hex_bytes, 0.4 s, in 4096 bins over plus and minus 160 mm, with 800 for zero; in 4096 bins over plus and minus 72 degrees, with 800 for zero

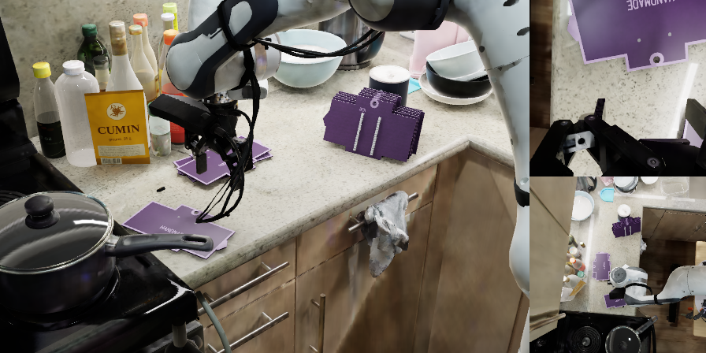R -85 699 1090, -1 100 -5, -74 3 67, 83. Camera 764, 0 54 84, 100 0 0

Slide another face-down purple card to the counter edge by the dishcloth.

9448938717F77F874F003
